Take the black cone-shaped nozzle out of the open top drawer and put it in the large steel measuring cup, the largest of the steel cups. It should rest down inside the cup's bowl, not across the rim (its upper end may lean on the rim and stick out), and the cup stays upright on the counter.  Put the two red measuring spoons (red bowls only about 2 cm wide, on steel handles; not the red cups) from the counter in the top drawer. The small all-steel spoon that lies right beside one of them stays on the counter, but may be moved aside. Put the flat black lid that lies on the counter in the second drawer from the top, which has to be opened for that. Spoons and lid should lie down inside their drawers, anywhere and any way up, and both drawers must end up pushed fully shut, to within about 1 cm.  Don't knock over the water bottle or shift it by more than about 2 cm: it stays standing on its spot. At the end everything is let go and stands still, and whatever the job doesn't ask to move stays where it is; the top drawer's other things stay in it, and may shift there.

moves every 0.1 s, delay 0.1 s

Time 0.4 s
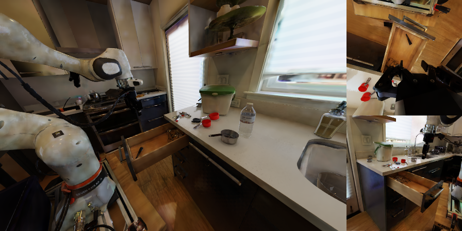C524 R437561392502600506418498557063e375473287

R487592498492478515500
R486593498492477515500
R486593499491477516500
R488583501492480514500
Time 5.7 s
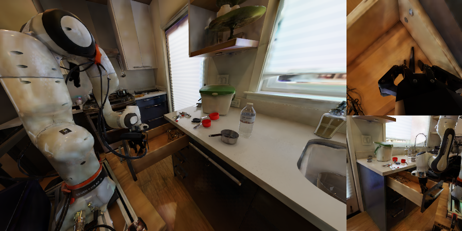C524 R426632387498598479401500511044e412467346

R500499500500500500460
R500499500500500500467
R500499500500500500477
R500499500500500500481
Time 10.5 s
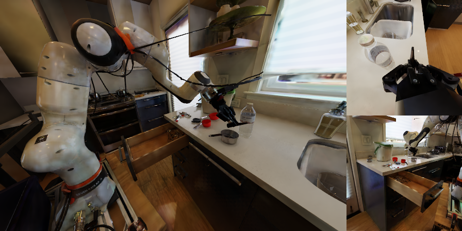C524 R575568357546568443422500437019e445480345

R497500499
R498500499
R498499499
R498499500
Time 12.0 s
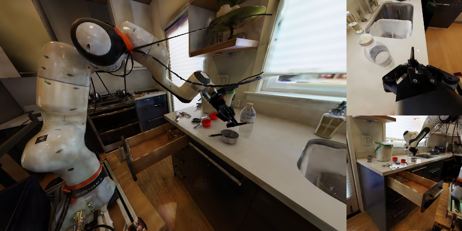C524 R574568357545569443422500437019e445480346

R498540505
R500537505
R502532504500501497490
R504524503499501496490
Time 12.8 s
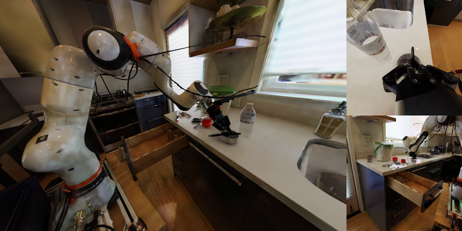C524 R571583358543570443422497437019e448483348

R507510501499500495490
R507509501499500495490
R507507501499500496490
R507505500499500496490
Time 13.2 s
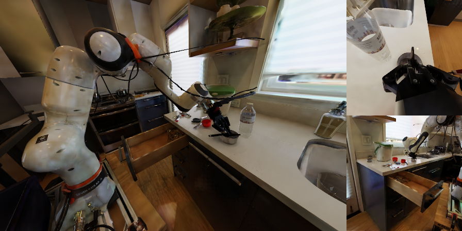C524 R571584359543570443422497437019e448483349

R507504500499501496490
R507503500500501496490
R507503500500501496490
R507503500499500496490
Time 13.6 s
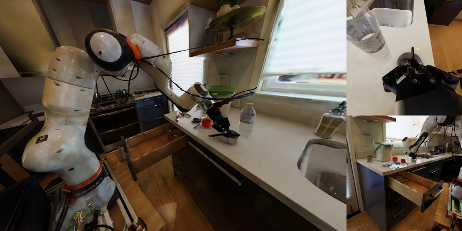C524 R571585359544570443422498438019e448484349

R505503500
R504502500
R502500501
R502498501
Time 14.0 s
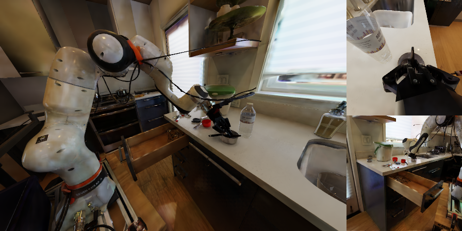C524 R572586358546568443422500438019e449484349

R502497501
R501498501
R501498500
hold
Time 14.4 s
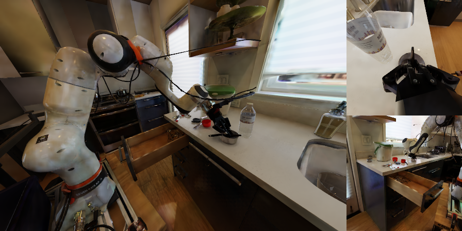C524 R573586359546568443422500438019e449485349

hold
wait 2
R499500500500500501514
R499500500500500501514
R499500500500500501514
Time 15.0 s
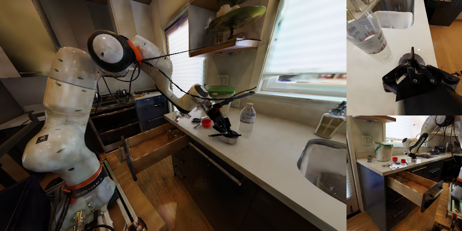C524 R573586359546568443422500438023e449485349

R499500500500500501507
R495487504
R492473509
R479462520503505500527
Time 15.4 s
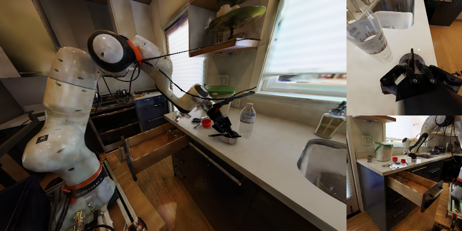C524 R573585359546568443422501437033e448484349

R465455529506511500527
R447465542512522499524
R436478549517532498515
R432491552520538497506
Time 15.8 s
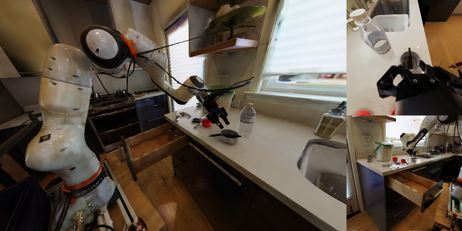C524 R566574368541571442415506447057e444481350

R433499551521541496500
R440502549522542496500
R446502547522543496500
R451501550522543496500
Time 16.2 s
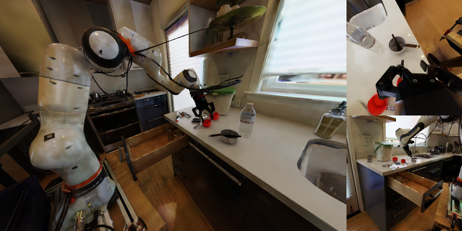C524 R547573384523581447403518486061e440480353

R453501555521544496500
R455501563521544496500
R455502569521544496500
R457503576521543496500
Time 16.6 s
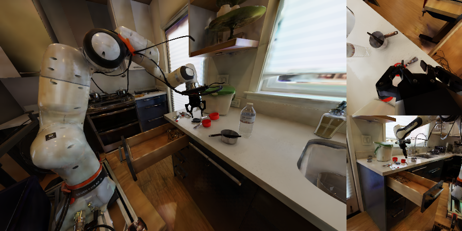C524 R534574401508592461407521531061e439480354

R459504580521543496500
R464505584520541496500
R468506587520540496500
R475506578517534497500
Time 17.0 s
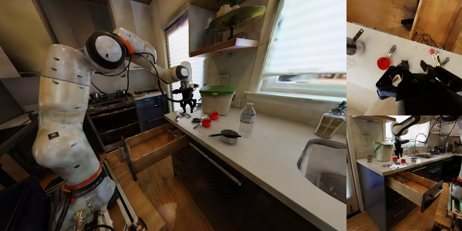C524 R522574424500598480430514570061e437481357

R480506568515530498500
R487504551511523499500
R491503538509517499500
R494502528507513500500
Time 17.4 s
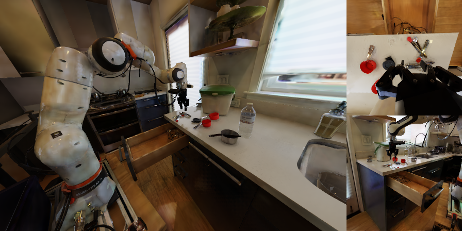C524 R516576443500600493451506587061e436482361

R495502523506511500500
R496501516505508501500
R496501512504506501500
R497501508503504501500
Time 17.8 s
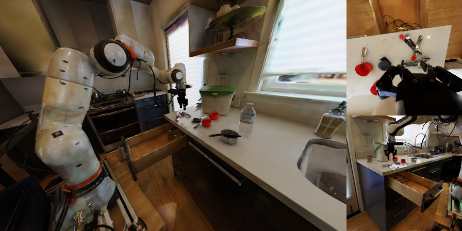C524 R515576448501600498459503591061e436483362

R497501507502503501500
R496501506502503502500
R496501506502502502500
R497501505
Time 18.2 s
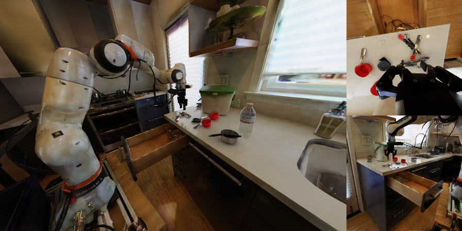C524 R515576449501600499461502592061e436483362

R499500504
hold
hold
hold
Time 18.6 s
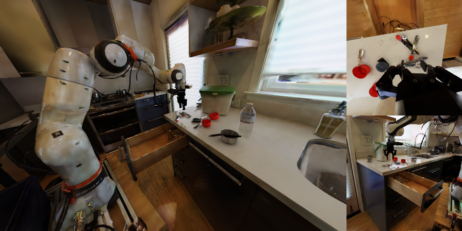C524 R514576450500600500461500592061e436483362

hold
hold
hold
hold
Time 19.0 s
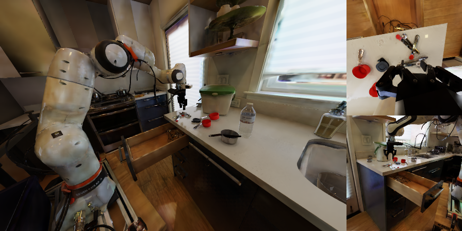C524 R514576450500600500462500592061e436483362

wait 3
R485503498500507500500
R471505498500514500500
R455508497499521500500
R444509494500524499500
R448506491500521499500
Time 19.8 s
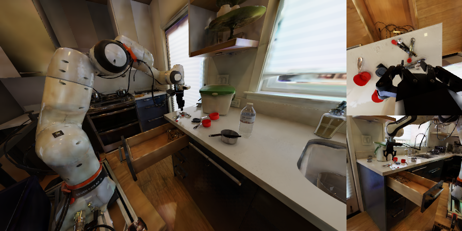C524 R508578452499600500475500597061e434483362

R457504486500517498500
R469501483500513498500
R478501482499510498500
R486500483499507498500
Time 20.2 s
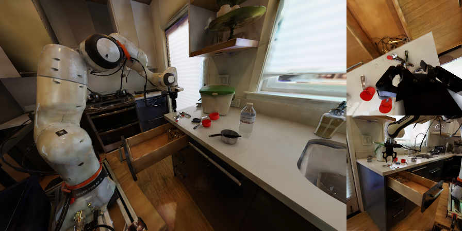C524 R496580453498600500491499600061e429479360

R491500485499504498500
R495499487499502498500
R496499488
R497499488
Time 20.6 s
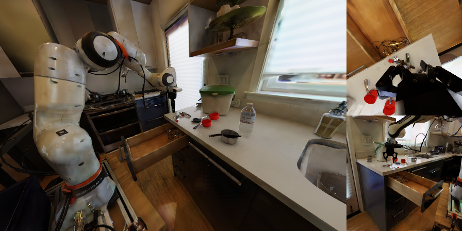C524 R494581452498600500495500600061e428478359

R496499489
R496499489
R497499492
R498500494
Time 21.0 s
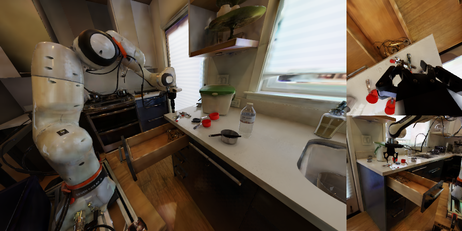C524 R494580450499600500496500600061e427477358

R500501497
hold
R502501501
R502501502
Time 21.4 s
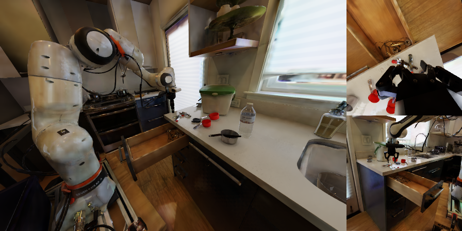C524 R493580448499600499496501600061e426475357

R502500502
R502500502
R502500502
R502500502
R502500502
R502500502
R502500502
R501500502
R501500502
R501501502
R501501501
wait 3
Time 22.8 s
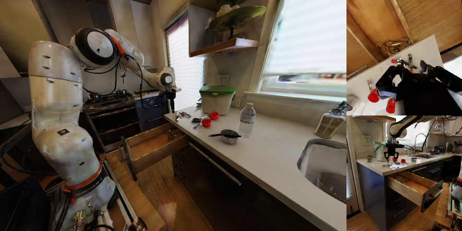C524 R494580449500600500496500600061e426476357

hold
hold
hold
R500512499500500500474
R500523499500500500474
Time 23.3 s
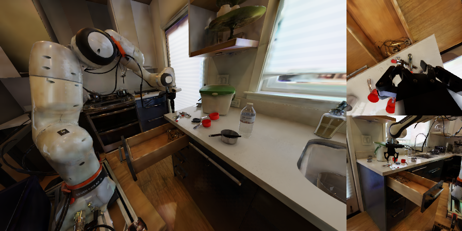C524 R494580449500600499496501600059e426476358

R500530500500500500477
R499532500501500500487
R498527499
R497521498
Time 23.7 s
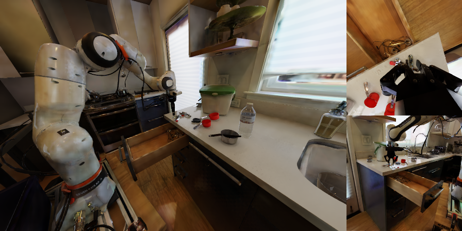C524 R494588449500600498496502600034e427478360

R496514498
R496510498
R496509498
R496509498
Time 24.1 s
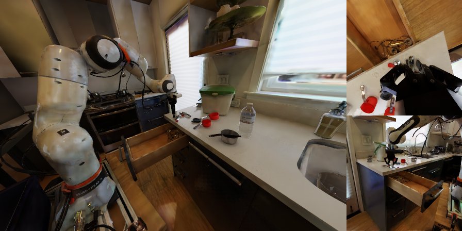C524 R495592449500600498496502600034e428480362

R495507498
R495505498
R495504498
R495503498
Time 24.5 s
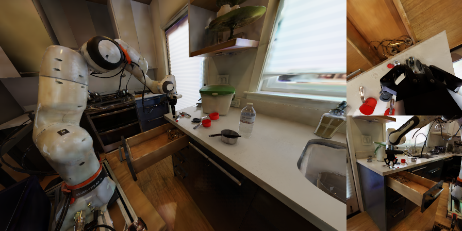C524 R495593449500600498496502600034e429480362

R495502498
R495502498
R495500498
R495500498
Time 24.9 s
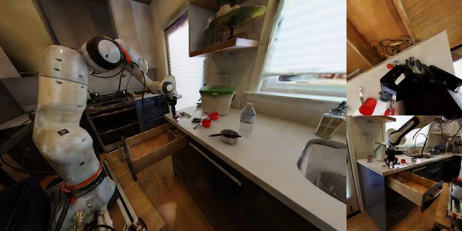C524 R495594449501600499496501600034e429480362

R495500498
R496500498
R497500499
R498500499
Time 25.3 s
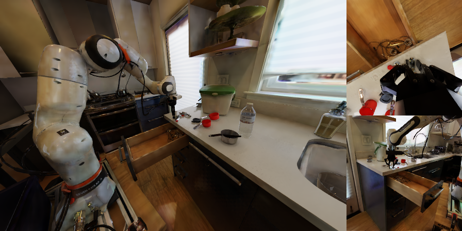C524 R494594449500600500496500600034e428479361

hold
hold
hold
hold
R500499500500499500466
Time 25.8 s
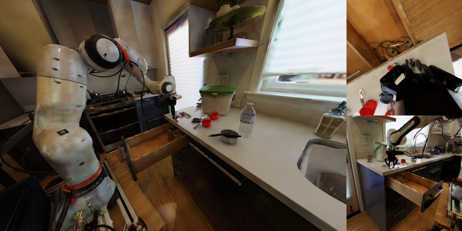C524 R494594449500600500496500600034e428479361

R500499500500500500466
R500500500500500500469
R500500500500500500479
R501500500500500500483
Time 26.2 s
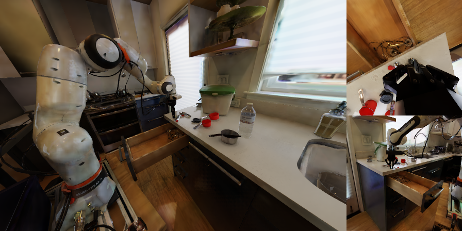C524 R493594449500600500496500600017e428479361

R500500500500500500483
R494487501500500500483
R488473501
R473463490
R460456478
R446466456
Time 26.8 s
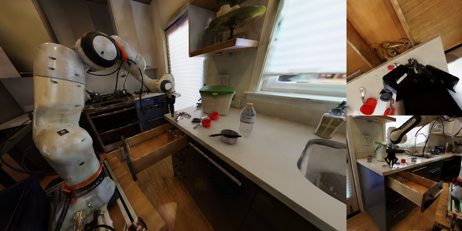C524 R490589449499600501494499600017e426476358

R438478439498502499490
R434493427498503499490
R434503423498503497490
R437517426500502496490
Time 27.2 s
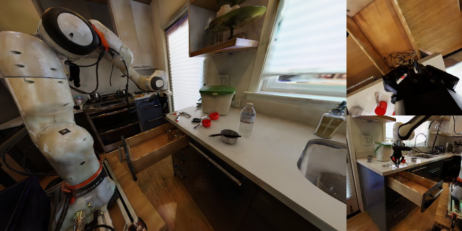C524 R473584435496600500494500600017e417468344

R439527430500502496490
R445542439501502496490
R451553447501502496490
R461561459501502496490
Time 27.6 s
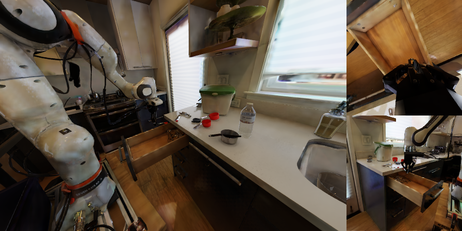C524 R455594415497600499494501600017e409463331

R468566468501502496490
R479563481501502497490
R486561491
R494551500
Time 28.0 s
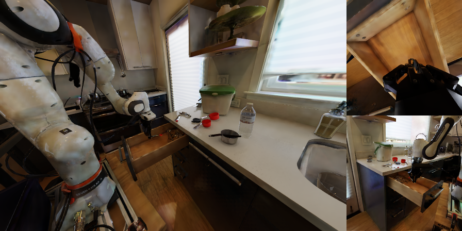C524 R445613403498600500494500600017e409463333

R498543506
R500532509
R501524511
R501518513
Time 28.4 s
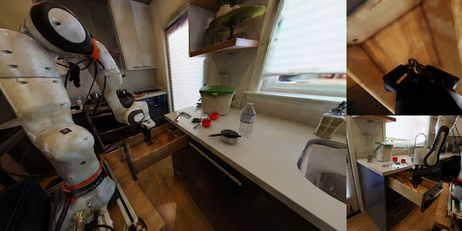C524 R444625400499600500494500600017e414467343

R502514514
R502510515
R503507515
R503504515
